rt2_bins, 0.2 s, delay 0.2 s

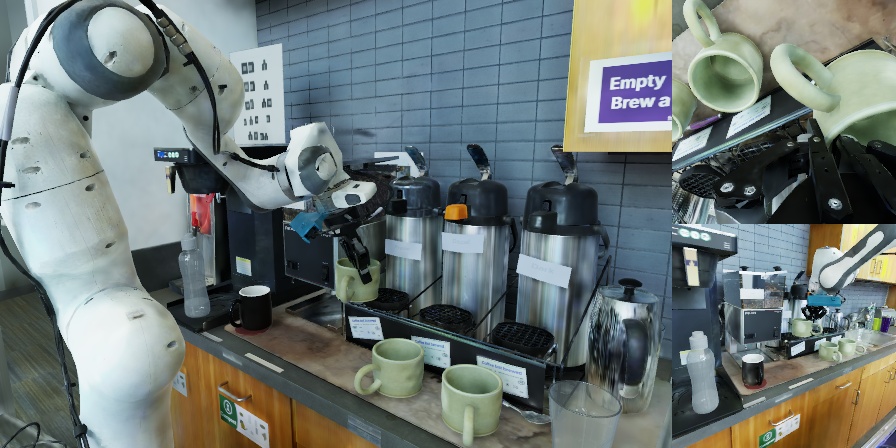R 521 -5 203, 29 -20 -94, 56 83 0, 8. Camera -215 -558 498, 74 64 -19, 65 -76 -2

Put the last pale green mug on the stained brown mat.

0 116 130 113 127 127 111 255
